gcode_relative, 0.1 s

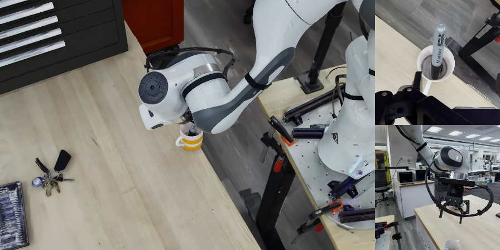R 417 -163 182, -38 -31 -87, -69 72 4, 88. Camera 669 538 1207, -18 -55 -82, -95 32 0

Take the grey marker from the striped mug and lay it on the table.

G91 G1 X-1.0 Y-2.8 Z-0.8 A0.0 B-0.6 C-0.6 S87.8
